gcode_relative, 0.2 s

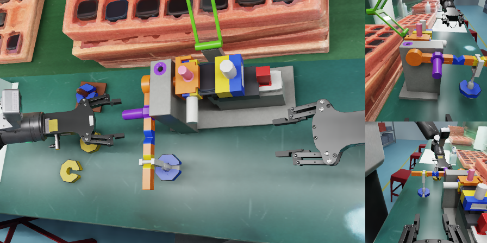R 247 -154 160, -10 97 -21, 99 10 0, 39. L 297 181 73, 20 -88 -43, -98 -22 -1, 65. Camera 149 -197 696, 21 34 -92, 8 -94 -34

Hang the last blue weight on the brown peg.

T1 G91 G1 X0.0 Y0.0 Z0.0 A0.0 B0.0 C0.0 S39.5
T2 G91 G1 X-39.2 Y-31.5 Z2.2 A-0.1 B0.1 C-3.9 S65.6
